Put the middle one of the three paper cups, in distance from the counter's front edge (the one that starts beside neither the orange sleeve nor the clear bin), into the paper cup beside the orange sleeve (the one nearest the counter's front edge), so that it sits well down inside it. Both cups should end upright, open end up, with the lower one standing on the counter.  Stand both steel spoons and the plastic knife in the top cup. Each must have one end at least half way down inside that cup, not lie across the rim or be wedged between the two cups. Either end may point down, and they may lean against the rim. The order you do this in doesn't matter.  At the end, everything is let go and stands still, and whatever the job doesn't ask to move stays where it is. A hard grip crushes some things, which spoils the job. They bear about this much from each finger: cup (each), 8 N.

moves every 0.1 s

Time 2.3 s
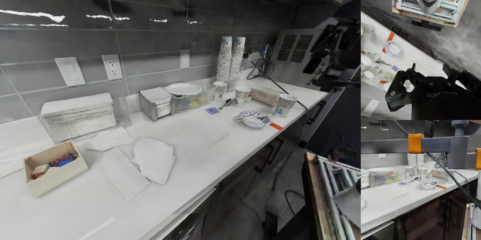C533 R579526329492599511461507408089e694475275

R501501505500500500460
R502501510500500500460
R504504524499500500460
R506506538499499499460
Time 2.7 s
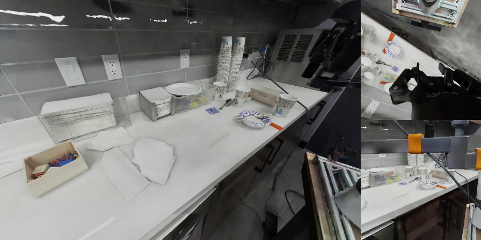C533 R580527331493599510460506408062e693475275

R508511557499498499470
R509515568499498499480
R510520577499498499489
R510523581499497498500
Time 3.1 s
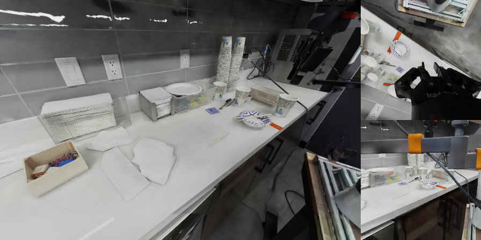C533 R584531350493599508461505408036e689471278

R510525582499497498500
R509525582499497497500
R509524584499497497500
R509523586499497497500
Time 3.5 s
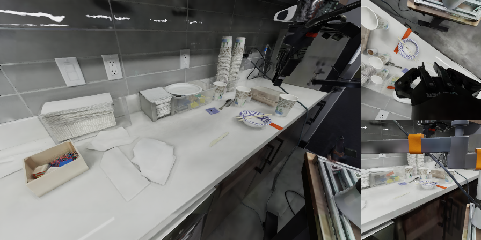C533 R589540372494600506462503407036e680465286

R508524587499497497500
R509524588499497497500
R509525588499497497500
R509525588499497496500
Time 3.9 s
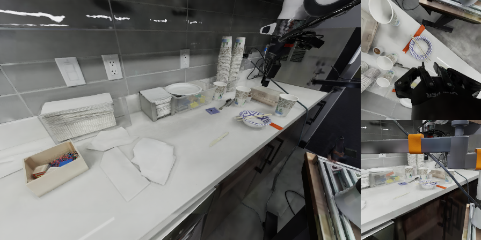C533 R593548395495600503464502407036e667460298

R508525589499497497500
R506524590499498497500
R506523590499498498500
R506522591499498497500
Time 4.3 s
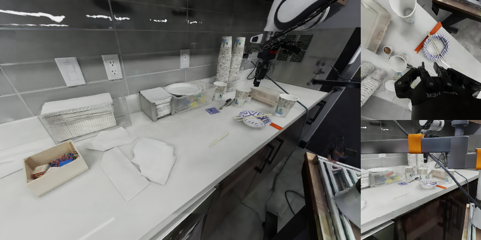C533 R597556418497600501465500406036e651459312

R506521590499497497500
R506520590499497497500
R505521579499497497500
R504521567498497497500
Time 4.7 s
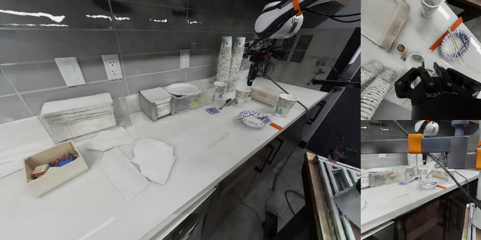C533 R601563440499600501466501406036e635464327

R502519548498497498500
R500516533498498499500
R498510520
R497505511
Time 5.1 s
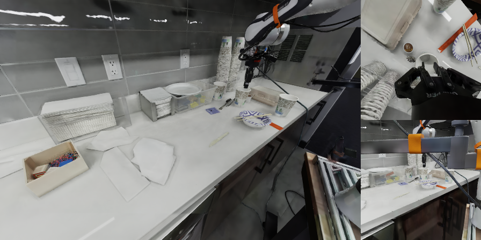C533 R602570450501600500467501406036e628470336

R496499506
R496496504
R497495503
R497495502
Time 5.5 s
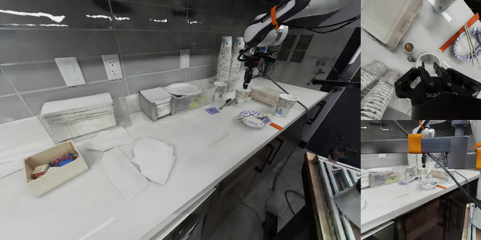C533 R602570450501600500467501406036e627471337

R497495502
R498496502
R499498502
hold
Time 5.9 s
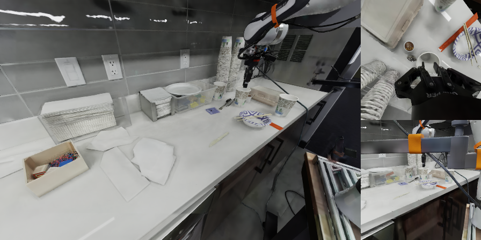C533 R601569451500600499468499405036e627471337

hold
hold
hold
hold
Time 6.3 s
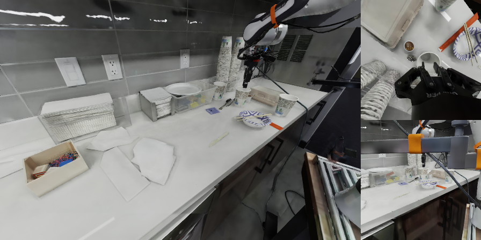C533 R601569451500600499468499405036e627471338

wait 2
R500502499
R499504499
R499507499
R499510500
R499510500
R499511501
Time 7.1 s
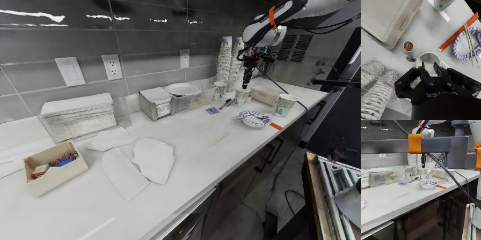C533 R601571451500600498468498405036e626472339

R499511501
R499510502
R499510502
R499511503
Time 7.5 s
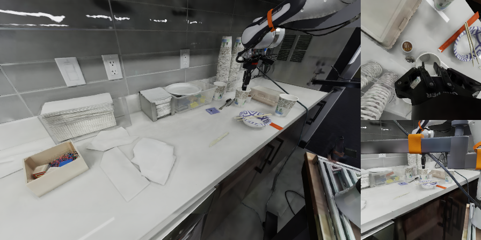C533 R601573450501600497468497405036e625473339

R499510503
R499511503
R499511503
R499509503503500501514
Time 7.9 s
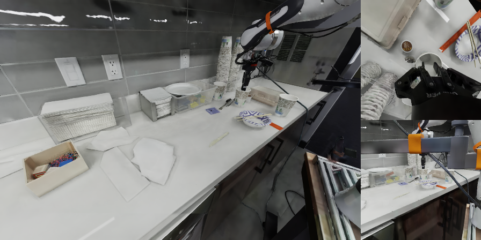C533 R600575450501600497468497405037e625473340

R499507502503500501514
R500505502503500501512
R500504502
R500504502
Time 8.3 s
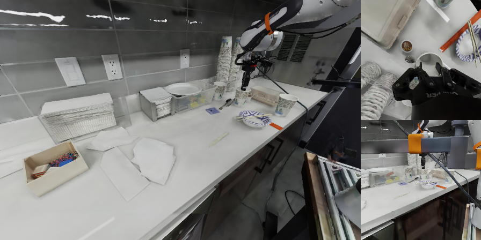C533 R600576451501600497468498405050e625474340

R500504501
R500503500
R500502498
R500499498
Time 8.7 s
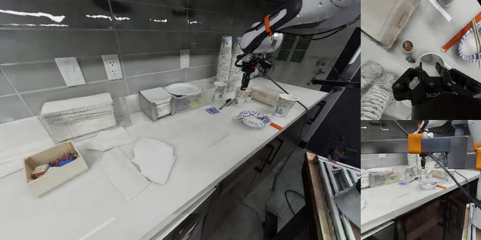C533 R600578452501600499468499405050e625474340

R500498498
R499497498
R499499498
R499502498
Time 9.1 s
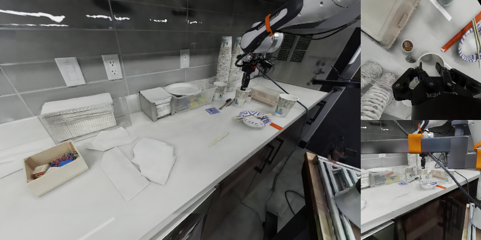C533 R600577451500600499468500405050e625473340

R500506498
R500509499
R500508500
R500508501
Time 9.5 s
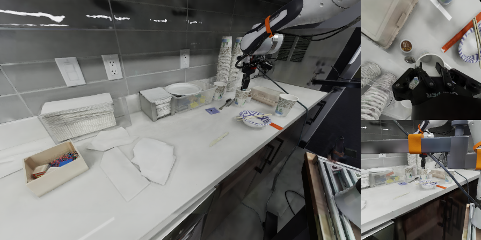C533 R600579451500600499468499405050e625473340

R500509501
R501508502
R501509502
R501510503
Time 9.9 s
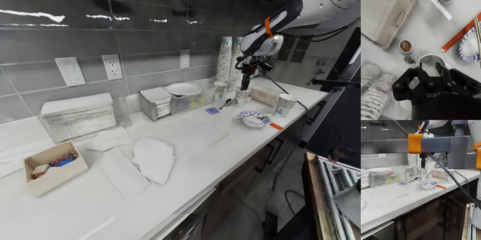C533 R600580450499600500468500405050e625473340

R501510503
R501509502
R501509502
R501508502
R501508502
R501508502
R501508502
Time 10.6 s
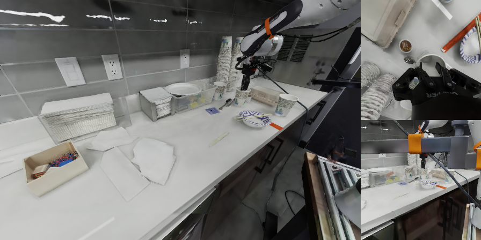C533 R600581451499600500468500405050e625473340

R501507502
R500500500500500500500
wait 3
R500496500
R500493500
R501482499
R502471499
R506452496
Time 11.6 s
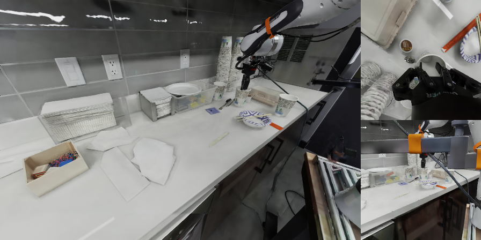C533 R600579451498600501468500405050e626473339

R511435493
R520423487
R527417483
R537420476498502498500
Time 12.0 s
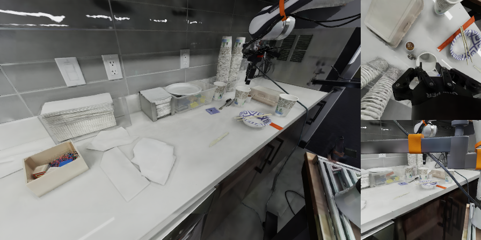C533 R604560449497600501470500405050e632468333

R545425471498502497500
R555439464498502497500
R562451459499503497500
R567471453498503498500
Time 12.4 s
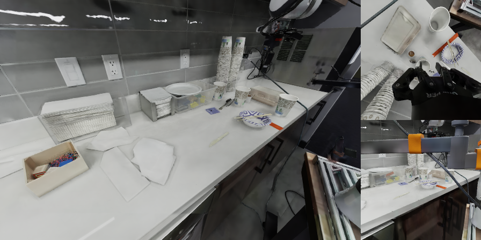C533 R618543442499600501470501405050e643462324

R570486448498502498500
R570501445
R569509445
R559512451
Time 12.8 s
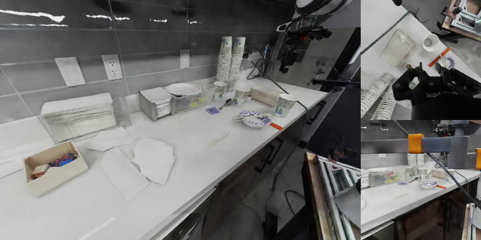C533 R638543429501600498468499405050e655459312

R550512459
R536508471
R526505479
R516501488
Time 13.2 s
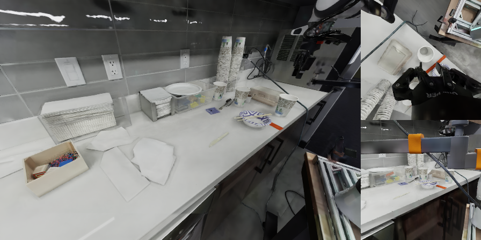C533 R648547420499600498468498405050e663459304

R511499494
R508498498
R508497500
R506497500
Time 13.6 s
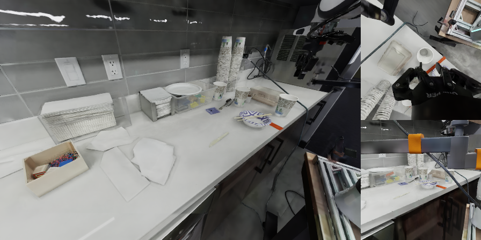C533 R650547419500600499469499405050e665459302

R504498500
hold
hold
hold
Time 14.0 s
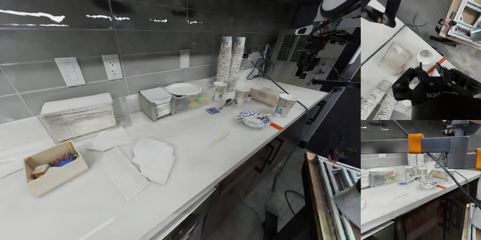C533 R651546419500600499469499405050e666459301

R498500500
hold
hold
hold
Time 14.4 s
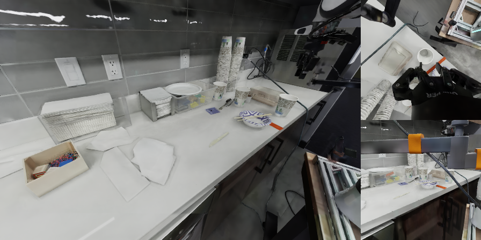C533 R651546419500600499469499405050e666459301

hold
hold
R496500503500500500486
R492501505500500500486
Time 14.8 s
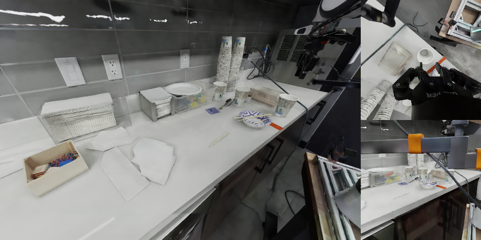C533 R650546419500600499468500405043e665459301

R482504512500500500489
R474508518
R460514528
R449519536
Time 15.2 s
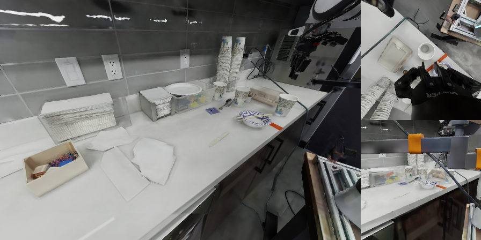C533 R642548422499600501469501405036e663459305

R441523543
R438526548
R437528550498501498500
R438529551498501498500
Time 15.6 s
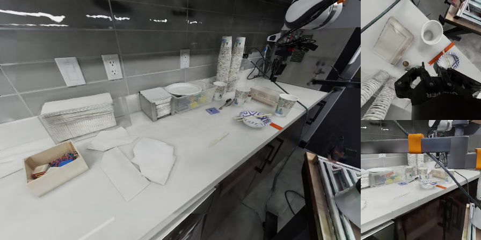C533 R624555432499600501469500405036e650460317

R439529551
R439529550
R446529546
R453529541
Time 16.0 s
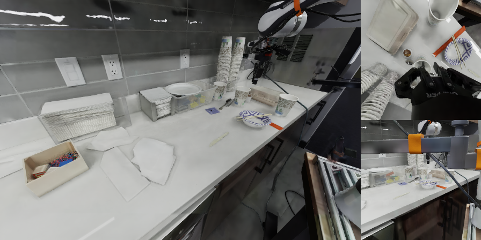C533 R608562444500600501469501405036e636465329

R466526532
R475523525
R485519518
R491515513
